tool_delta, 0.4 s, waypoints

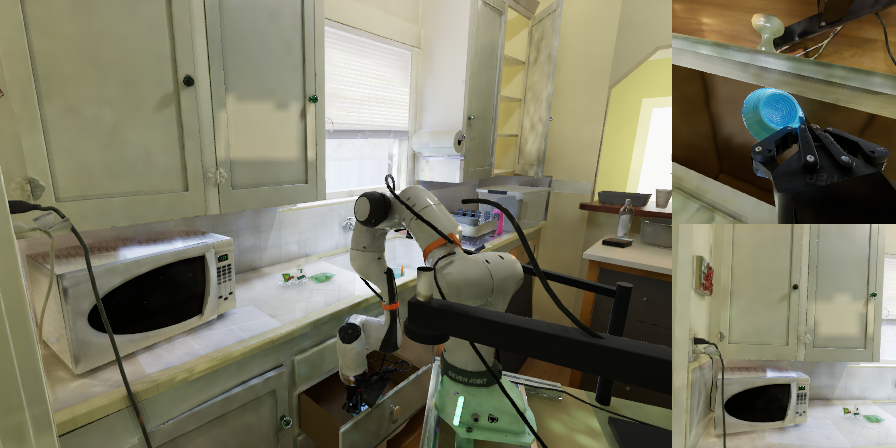R 72 850 983, 10 97 23, -59 24 -77, 3. Camera 549, 0 21 98, 100 0 0

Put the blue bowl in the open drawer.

R500505512500501500497
